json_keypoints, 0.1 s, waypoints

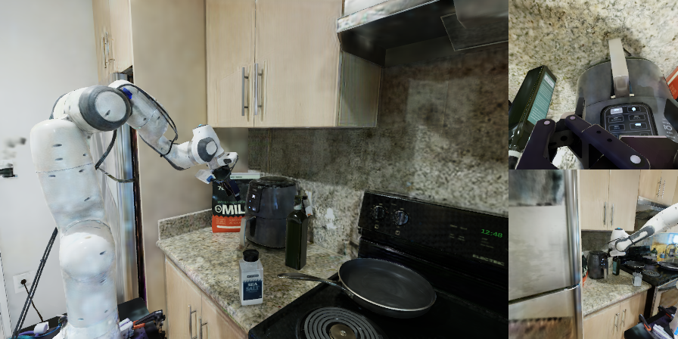R 563 192 272, 41 -6 -91, 14 99 0, 88. Camera -32 -728 569, 60 78 -15, 79 -61 1
{"arm": {"points": [513.1, 198.4, 380.7, 555.2, 138.2, 271.6, 570.4, 244.9, 271.8]}}

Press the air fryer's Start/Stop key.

{"done": true}
